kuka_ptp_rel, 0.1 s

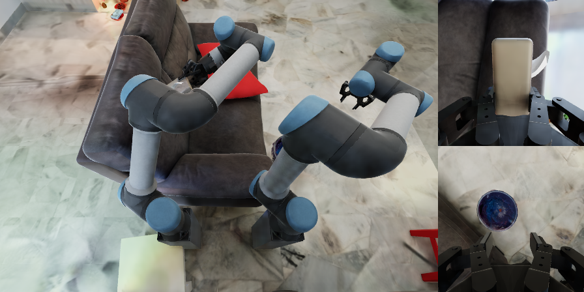R joints -225 -85 100 -112 -90 0, 479 -541 870, 9 -9 -99, -71 -71 0, 50. L joints -214 -59 61 -31 -59 108, 539 201 943, -33 84 -42, -11 41 91, 34. Camera -155 47 1612, 48 0 -87, 0 -100 0

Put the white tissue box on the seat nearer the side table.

R: GRIP(50.5)
L: PTP_REL {A1 -1.23, A2 2.85, A3 -0.46, A4 -3.11, A5 1.61, A6 0.93}
L: GRIP(0.4)
